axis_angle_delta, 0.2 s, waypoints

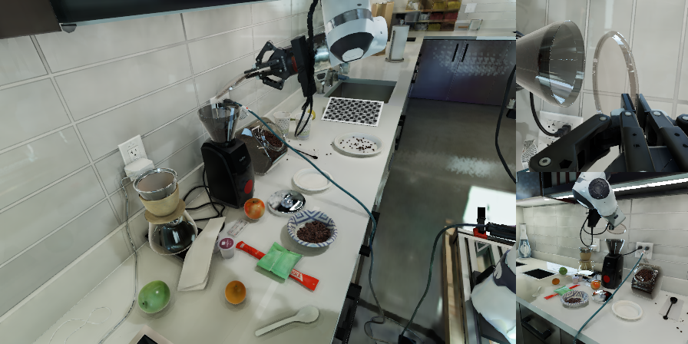R 702 -144 440, 93 25 -26, 25 8 96, 9. Camera 303 534 626, 42 -72 -55, -88 -47 -6

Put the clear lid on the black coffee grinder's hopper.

position: 3.0 0.8 -0.8; rotation: 0.34 -0.77 -0.54 1.0; gripper: 0.0
